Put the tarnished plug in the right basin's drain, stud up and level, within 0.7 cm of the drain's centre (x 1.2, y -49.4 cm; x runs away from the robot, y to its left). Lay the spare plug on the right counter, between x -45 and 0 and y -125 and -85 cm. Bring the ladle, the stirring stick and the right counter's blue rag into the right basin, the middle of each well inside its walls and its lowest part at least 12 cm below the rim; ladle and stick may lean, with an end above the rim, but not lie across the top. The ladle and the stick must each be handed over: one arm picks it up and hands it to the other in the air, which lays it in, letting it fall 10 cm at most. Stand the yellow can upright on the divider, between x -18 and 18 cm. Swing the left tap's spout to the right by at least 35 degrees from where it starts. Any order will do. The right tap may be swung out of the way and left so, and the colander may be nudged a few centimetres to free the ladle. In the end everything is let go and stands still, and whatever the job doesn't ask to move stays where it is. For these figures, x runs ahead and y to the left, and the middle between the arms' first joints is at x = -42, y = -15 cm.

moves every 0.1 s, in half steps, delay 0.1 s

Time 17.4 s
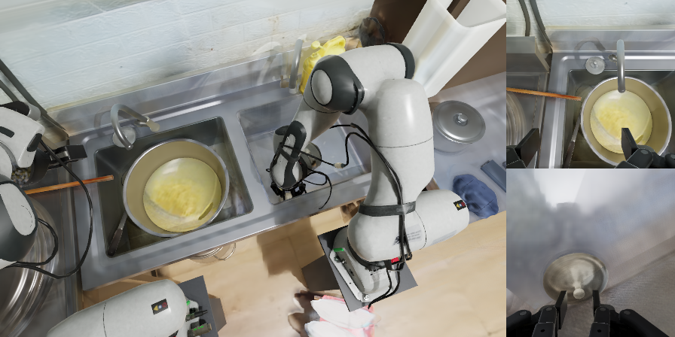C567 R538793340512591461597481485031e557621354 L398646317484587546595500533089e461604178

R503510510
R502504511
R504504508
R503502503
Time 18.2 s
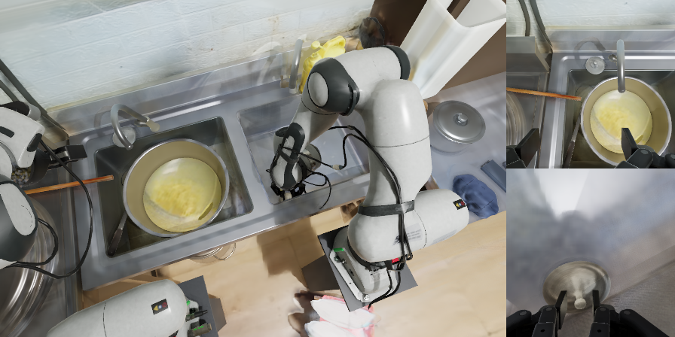C567 R538795341512592463597481485031e556623354 L398646317484587546595500533089e461604178

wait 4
R501500498501500498468 L498526523498502499460
R501500498501500498468 L495550545498504499460
R506468508500500500469 L491590580494506498460
R510436520500500500484 L492624607492510497462
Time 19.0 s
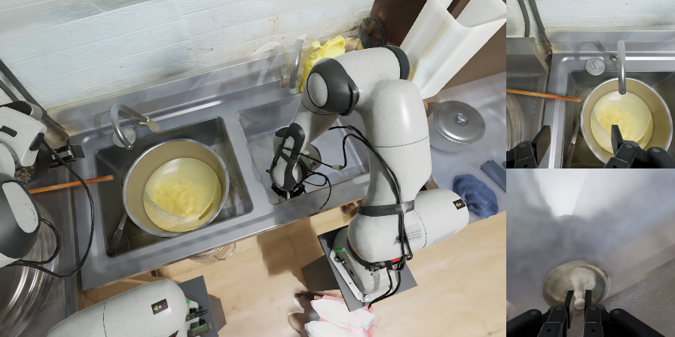C567 R538795341512592463597481484015e556623354 L397648319484587547595500532062e459601181

R518384538500500500486 L492644626489512496478
R528336548498500499486 L493652635487512495485
R533298550498510499486 L493652635487512493500
R540280544499520497490 L492646633487512493500
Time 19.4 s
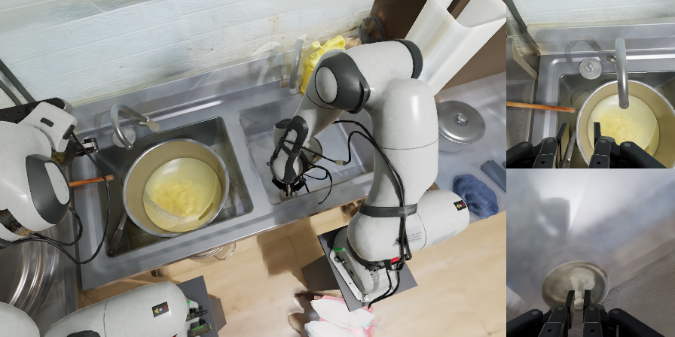C567 R539785347513592464596480483014e560614350 L396667334486588545596501528031e450587198

R541282529501538496490 L516620612491504495500
R540292514502552494490 L538596592493496495500
R535316502502562494490 L567548568497476497500
R532334494503568492490 L588508550501460496500
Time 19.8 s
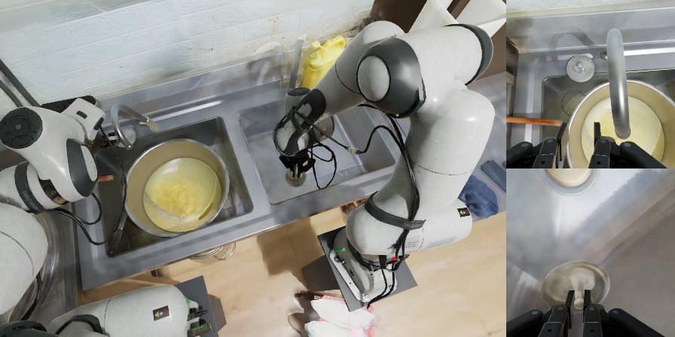C567 R543757356508593463590477463014e571593333 L399687349488591540596501527031e442577222

R537352490505572493490 L593476543503450499500
R543364487504574495490 L587462541501446503500
R560378485504576499490 L577458546499444504500
R577388485505578504490 L569456552499444504500
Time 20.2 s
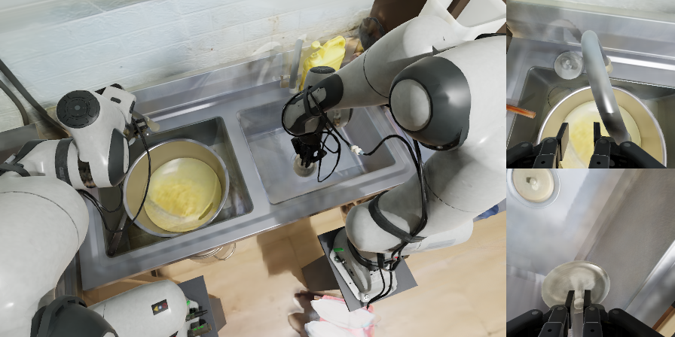C567 R549737357499594465570475433014e576581313 L414687356481591536587498549031e447576229

R607406480507576511490 L542460544501454504500
R625420476509576516490 L519470536499464502500
R643438472510576520490 L466484501495470496500
R652448471511574523490 L422494469493470491500
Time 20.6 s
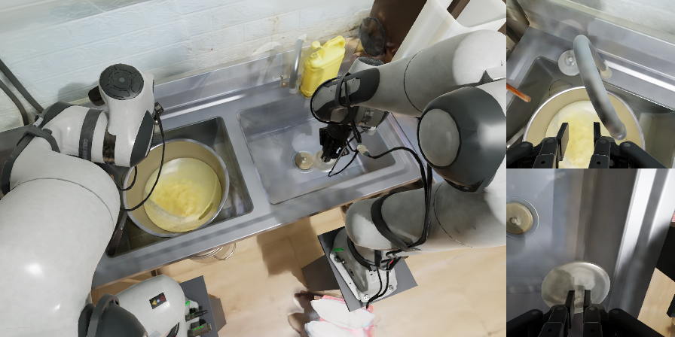C567 R566726356485595471538479410014e580576295 L422682360472591531574500567031e452577231

R655458474513572524490 L381500435488466485500
R657464481513572524490 L361504411488462481500
R656468489510570520490 L351512404491460478500
R658472498509570518490 L350518403493458477500
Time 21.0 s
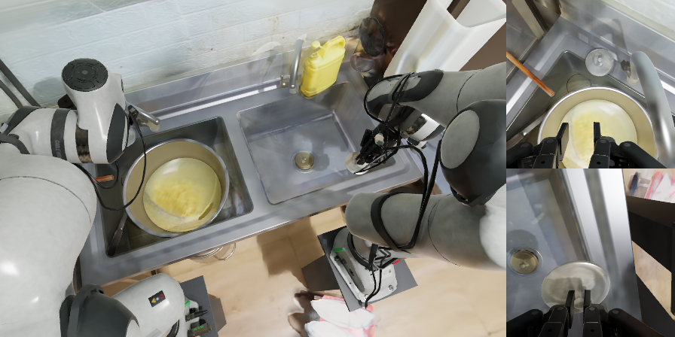C567 R593723353470594485501484401014e584576284 L405683352474594521561499580031e451577231

R659476505505568515490 L351534410500454475500
R665478513502568511490 L353546419505452474500
R672486518499568510490 L354564434510450472500
R675492521497570509490 L353576449512448472500
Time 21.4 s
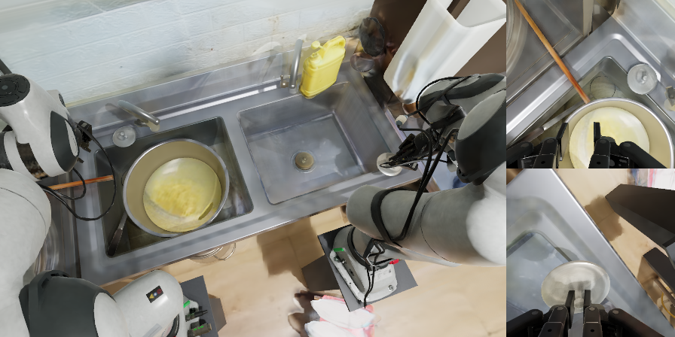C567 R618721351464593501465487407014e588576284 L381686338480597515538493592031e446576232

R679496522494572511490 L349586460514446471500
R680500525494572511490 L344588467516444472500
R682500525496572511490 L342586479516446474500
R682500525496570511490 L340586484515450476500
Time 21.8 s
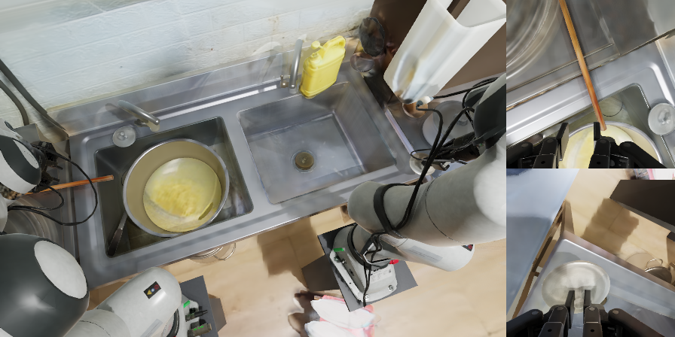C567 R646721351467593512433485427014e597577292 L359697329489598518508482598031e436576240

R654520533499558510490 L350592499511460481500
R628538539501546509490 L359596508510468484500
R582558545501528509490 L378602523505480491500
R549568549502514507490 L389606533504490495500
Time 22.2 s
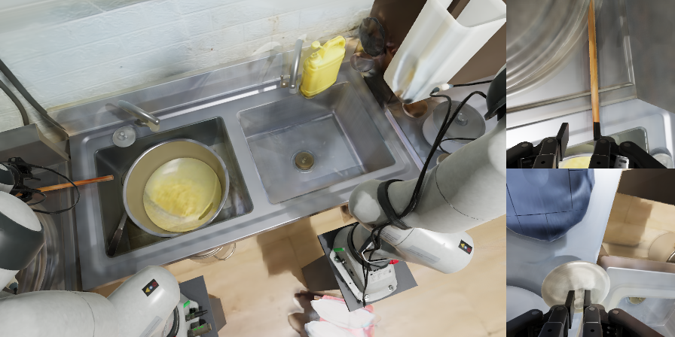C567 R668724353470593520415483451014e607581303 L338710325494597522484477596031e420580253

R528562542504506506490 L405600537
R519550536507502505490 L415590538
R515528531509498503490 L441560530
R514508526510498501490 L462532523
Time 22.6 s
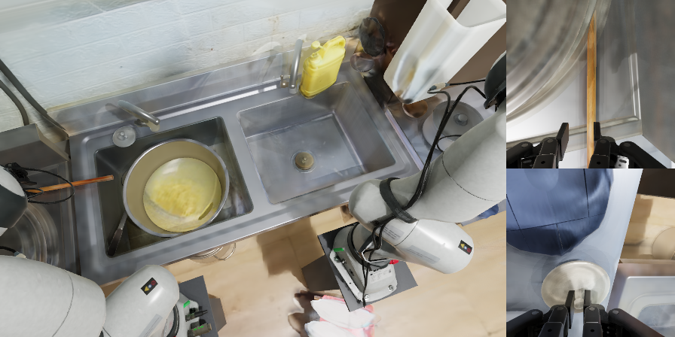C567 R671734355469593518413479456014e613587313 L325725328495597522480478595031e407588264

R511500523513498500490 L481510517
R507498522512498502490 L492496512
R507498522512498502490 L495492509
R508498520510498501490 L496496505
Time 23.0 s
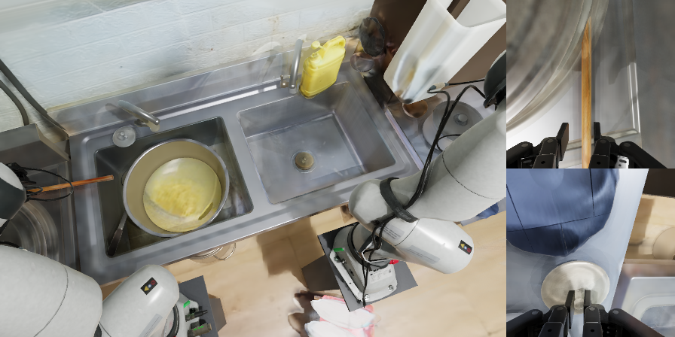C567 R672735356469593519413479456014e614587314 L322728330495597522480477595031e403591267

R509498518508498501490
R506498513506498500490
R502498507
hold
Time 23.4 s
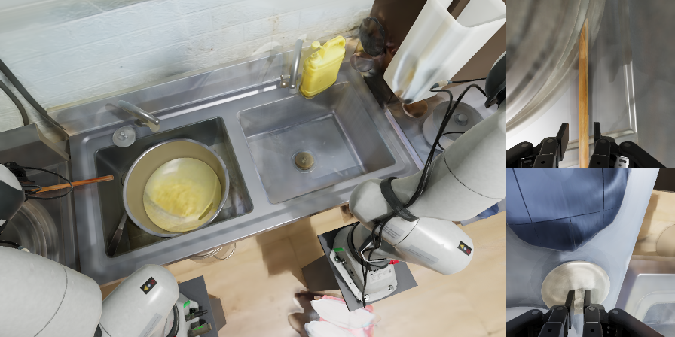C567 R673735358469592522413481455014e615588314 L321727331495597524481476595031e402591267

hold
hold
hold
hold
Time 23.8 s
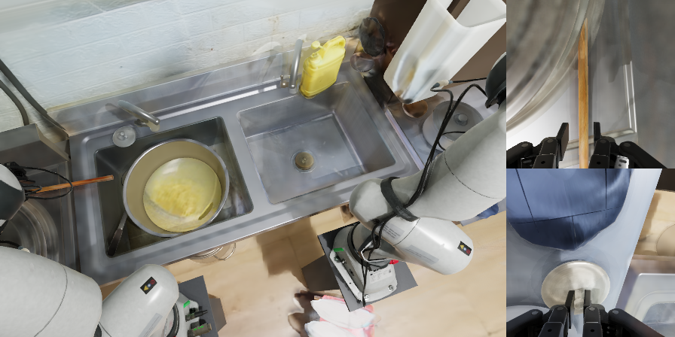C567 R673735358469592522413481455014e615588314 L321727331495597524481476595031e402591267

hold
hold
hold
R500500500500500500540
R500500500500500500540
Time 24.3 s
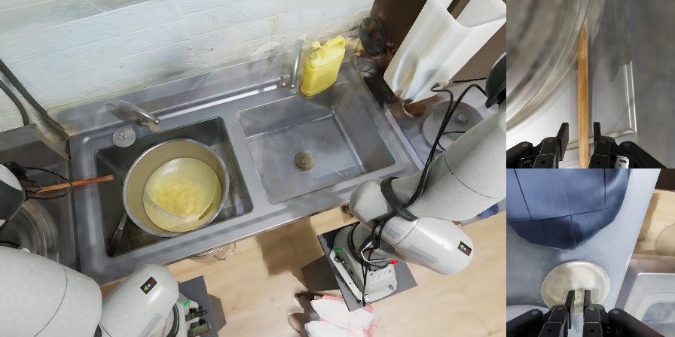C567 R673735358468592522413481455014e615588314 L321727331495597524481476595031e402591267

R500500500500500500540
R500500500500500500540
R500500500500500500540
R500500500500500500540
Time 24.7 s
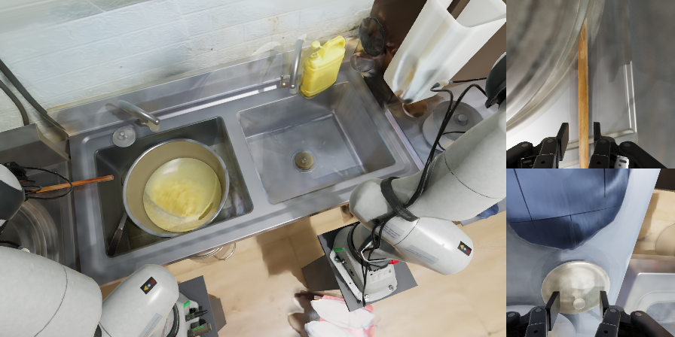C567 R673735358468592522413481454054e615588314 L321727331495597524481476595031e402591267

R500500500500500500529
R500500500500500500517
R500500500500500500505
hold
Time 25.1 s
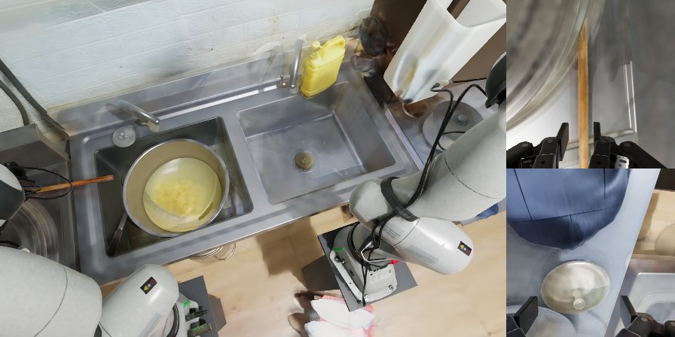C567 R673735358468592522413481455089e615588314 L321727331495597524481476595031e402591267

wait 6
R509474493
R520450486
R539438450490496486500
R551430416482492473500
R553440389474492459500
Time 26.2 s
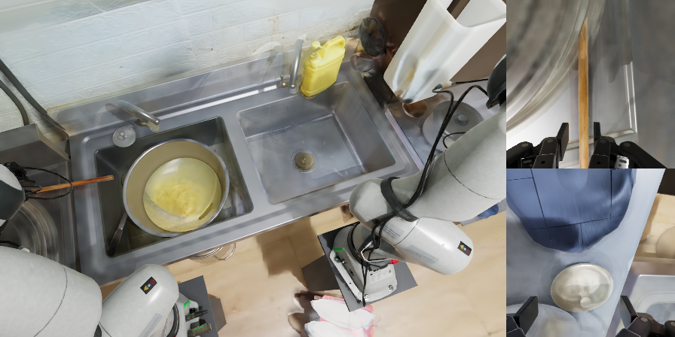C567 R677731355470593520414483453089e614587312 L322727331495597524481476595031e402591267

R550454380469492449500
R531470394472492452500
R515480414478494459500
R500486451488496473500
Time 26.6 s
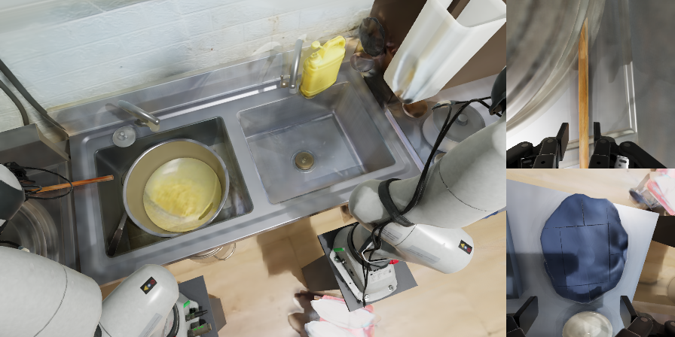C567 R688726337491599504414494450089e610583305 L322727331495597524481476595031e402591267

R492488480495498483500
R490488499499500491500
R492486506501500492500
R492486506501502492500
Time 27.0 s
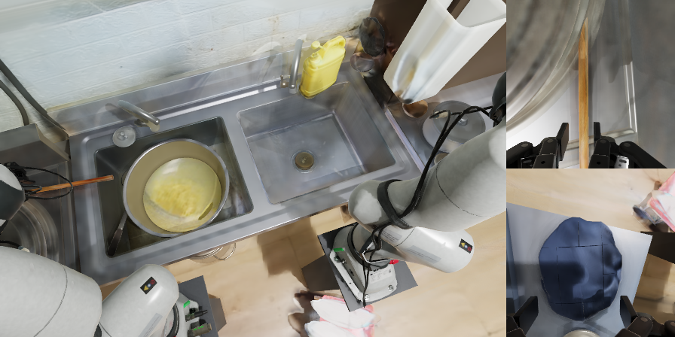C567 R689726332497600500414497448089e607581302 L322727331495597524481476595031e402591267

R492486504501502492500
R490488503
R489490502
R494494500
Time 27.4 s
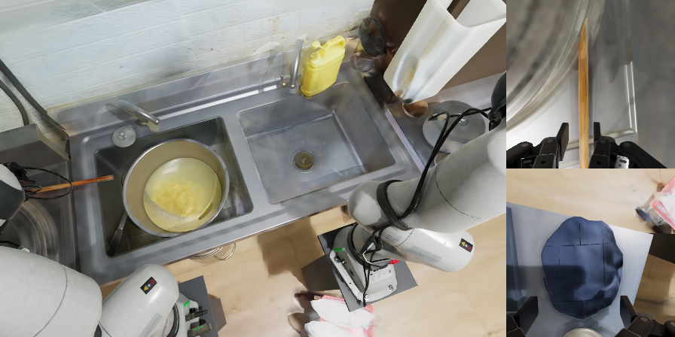C567 R688725333500600500414500449089e606580300 L322727331495597524481476595031e402591267

R498496499
hold
R504502499
R504504499
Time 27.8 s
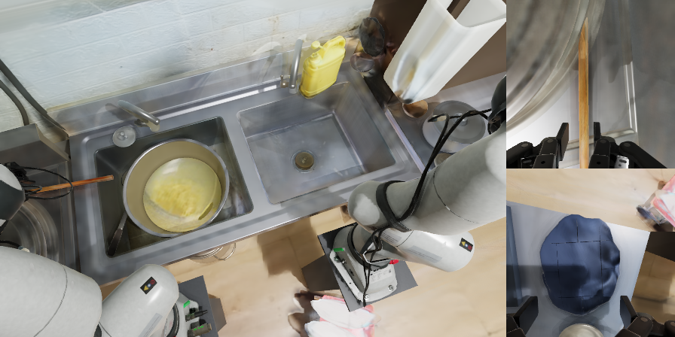C567 R687723333500600501414501449089e605580298 L322727331495597524481476595031e402591267

R504504499
R504504499
R504504499
R504504499
R504504499
R504504499
R504504499
R504504499
R504504499
R504504499
R504502501
R504500501
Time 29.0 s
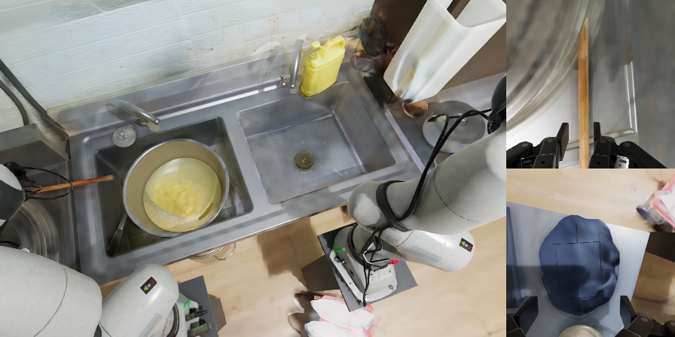C567 R687724333500600501414501449089e605580299 L322727331495597524481476595031e402591267

hold
hold
hold
hold
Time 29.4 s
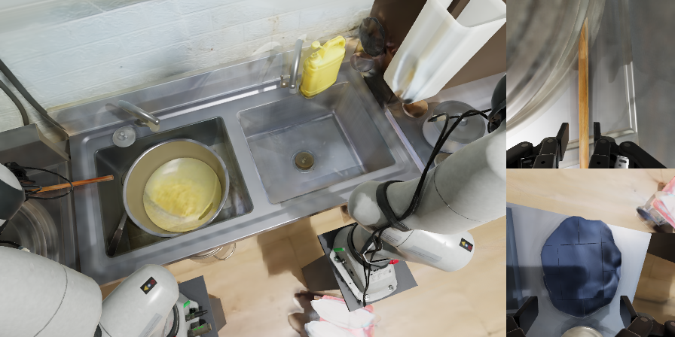C567 R688724333501600500414501449089e606580300 L322727331495597524481476595031e402591267

hold
R506526489499504502500 L499522508
R515552476499508502500 L499544516
R517576474499510502500 L495554520
R517594474500506500500 L495556520
R514586484 L491546520
R512570491 L489532519
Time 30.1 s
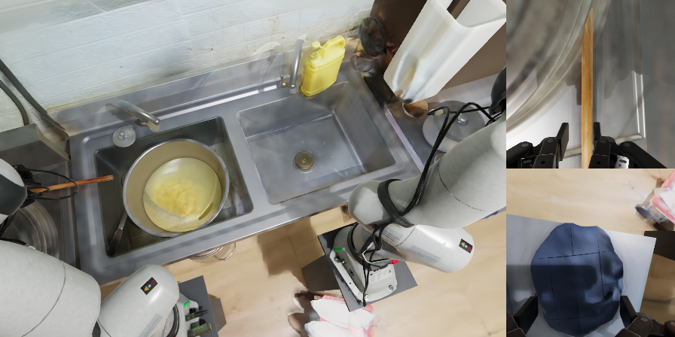C567 R689733330500600500411500454089e610583306 L323734331495597522480477595031e400593269

R510542497 L486520521
R508518501 L487512519
R508502501 L487508519
R504498499 L487508519
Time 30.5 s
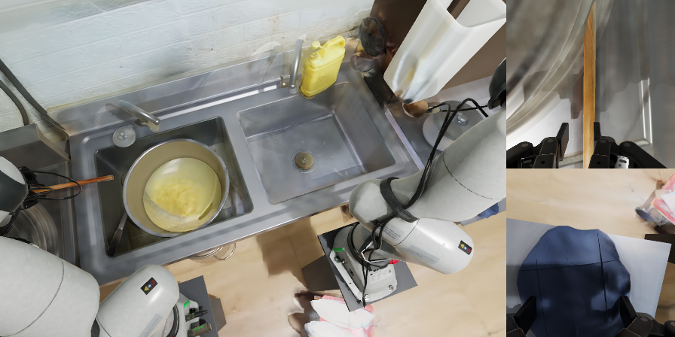C567 R690741329500600498411499454089e615587312 L323737331495597522480478595031e399595271

L487508519
L489510519
L490510518
L490510518
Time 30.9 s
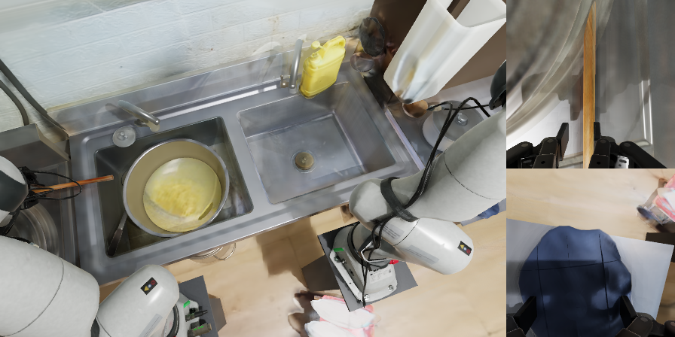C567 R690741329500600500411500454089e616587312 L323737331495597522480477595031e399595271

L488508517
L488508517
L488506517
L488506517
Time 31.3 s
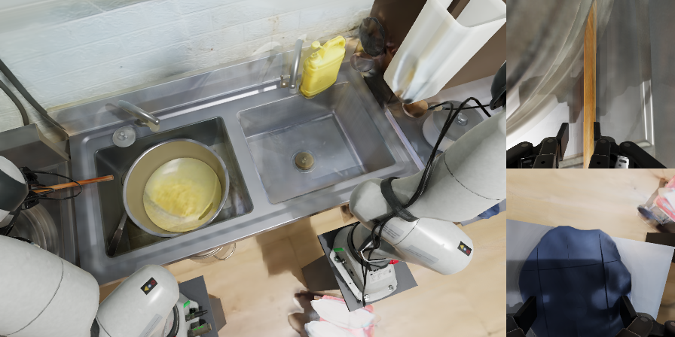C567 R691741329500600500412500453089e616587312 L323738331495597522480477595031e398596271

L488506515
L490506509
L494504504
hold
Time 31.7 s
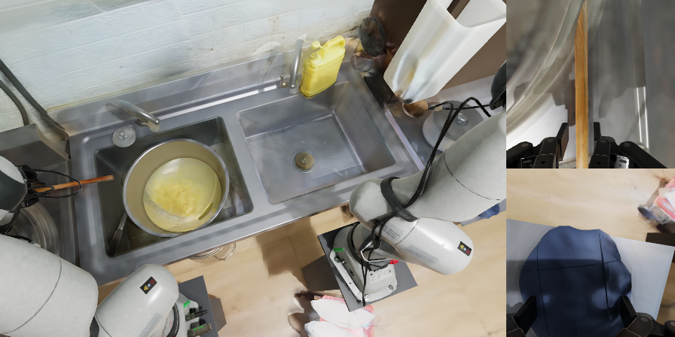C567 R691741329500600500412500453089e616587312 L321739334495597523481476595031e397597272

hold
L503496499
L503496499
L503496497
L503496497
L503496497
L503496497
L503496497
L503496497
L503496497
L503496497
L503496497
L503496497
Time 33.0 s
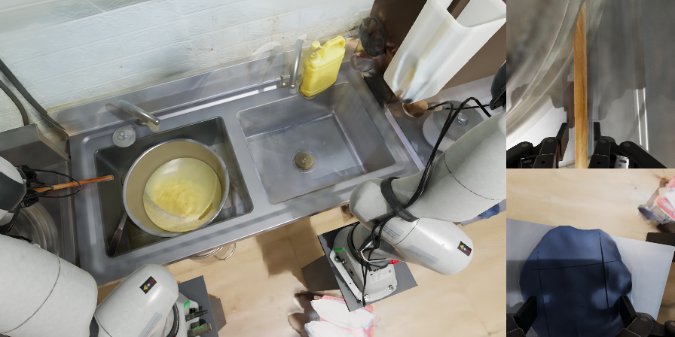C567 R691740329500600500412500453089e616587312 L321739334495597524481476595031e396598272

L503496497
L503496497
L503498497
L503498497
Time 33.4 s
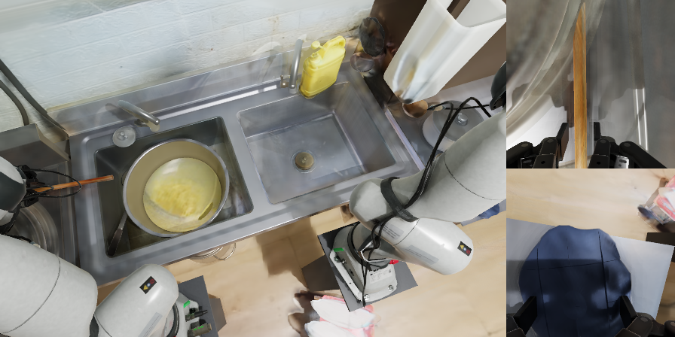C567 R690740329500600500412500453089e615587312 L321739334495597524481476595031e396597272

L503500497
L503500497
R500500500500500500460 L503502497500500500468
R500500500500500500460 L503504499500500500468
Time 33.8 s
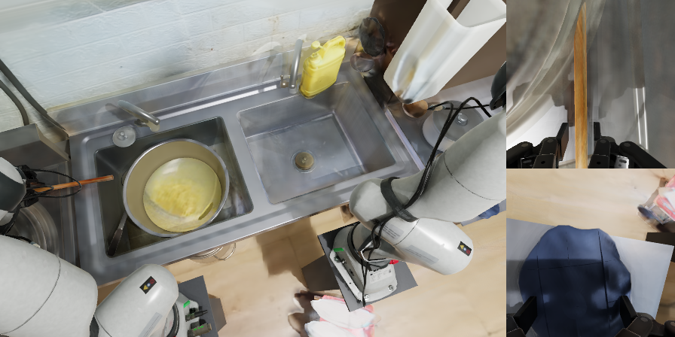C567 R690740329500600500412500453089e615587311 L321739334495597524481476595030e397597272

R500500500500500500460 L500504500500500500470
R497504497497500501460 L500504500500500500486
R494510494497500503460 L500504500500500500487
R494512492497500503460 L500504500500500500487
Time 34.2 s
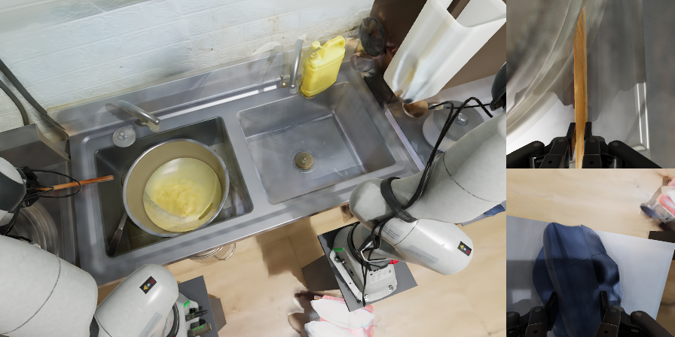C567 R691739330501600502412502453044e615586311 L321739333496597524481476595013e397597272

R493514491497500503461 L500504500
R491516488494500504475 L499504502
R491518488494500504479 L499504502
R491518488494500504481 L499504502
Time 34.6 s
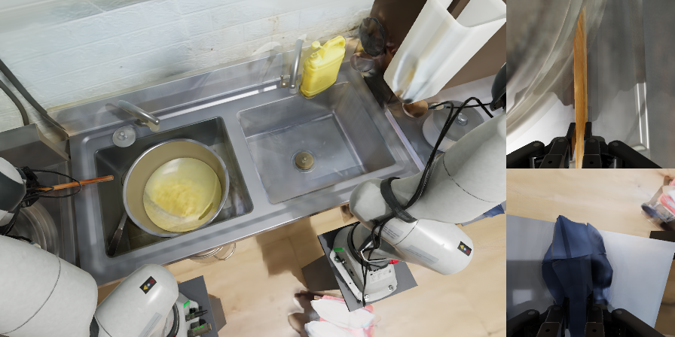C567 R691738330502600502412502453019e614586310 L321739333496597524481476595013e397597272

R491516488494500504481 L499504502
R491516488494500504482 L499504502
R491516488494500504490 L499504502
R491516488494500504490 L499504502
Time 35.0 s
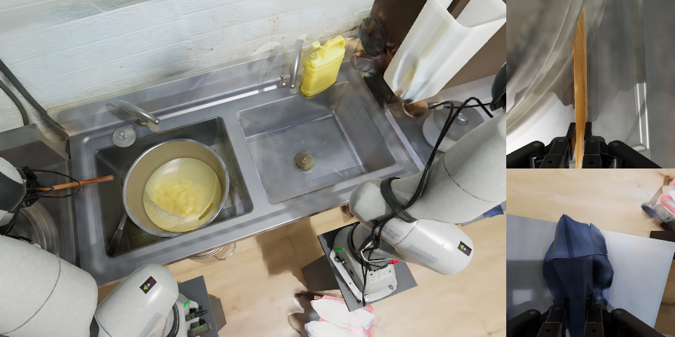C567 R691738330502600502412502453018e614586310 L321739333496597524481476595013e397597272

R493516489494500504490 L499504502
R493516489494500504490 L499504502
R493516489494500504490 L499504502
R493516489494500504490 L499504502
R493516489494500504490 L499504502
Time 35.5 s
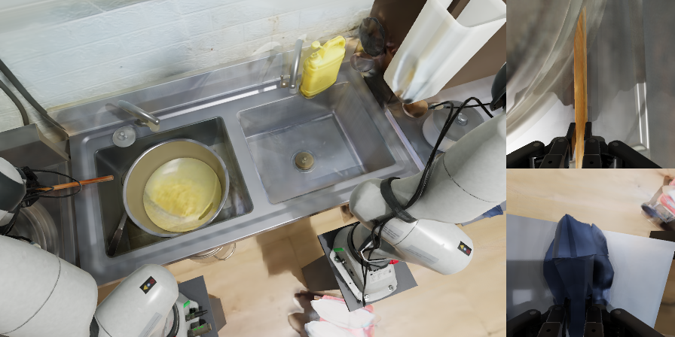C567 R691738330502600502412502453016e614586310 L321739333496597524481476595013e397597272

R491516488494500504485 L499504502
R493516489494500504485 L500504500
R493516489494500504485 L498504499
R493516489494500504490 L498504499
R493516489494500504490 L498504499
R493484489497500503490 L504500499504514499490
R494450492 L511494500508526501490
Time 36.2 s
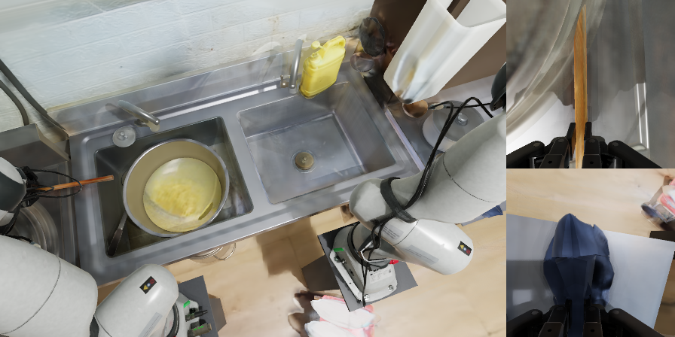C567 R691738330502600502412502453014e614586310 L321739334496597524481476595013e397597271

R488408498 L520458496508528501490
R483368507499498502490 L529422491506522500490
R440366528502492501490 L545386486503512499490
R398380545504484501490 L563354484501504498490
